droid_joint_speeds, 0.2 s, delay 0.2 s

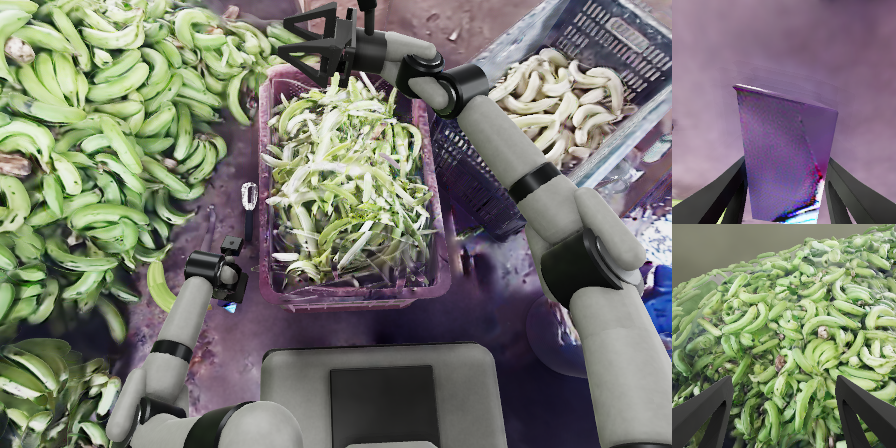R joints -64 7 -45 -53 72 8 -54, 603 159 565, 10 99 10, 96 -7 -26, 65. L joints -3 47 -18 -95 39 71 -2, 337 338 32, 0 0 -100, -20 -98 0, 47. Camera 177 114 1032, 31 -3 -95, -2 -100 3

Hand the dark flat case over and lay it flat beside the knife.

[0.00, 0.00, 0.00, 0.00, 0.00, 0.00, 0.00, 0.27, -0.01, 0.00, -0.01, 0.00, 0.02, 0.01, 0.01, 0.99]
